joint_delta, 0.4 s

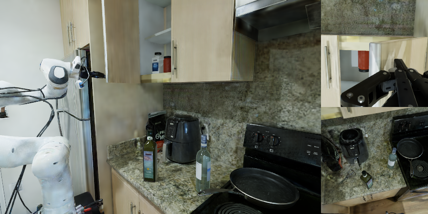R joints -13 -74 43 -139 5 150 35, 339 299 623, 98 -5 -18, 5 100 0, 0. Camera -33 -740 562, 61 78 -13, 79 -62 -1

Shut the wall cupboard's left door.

R525598386408495662374500
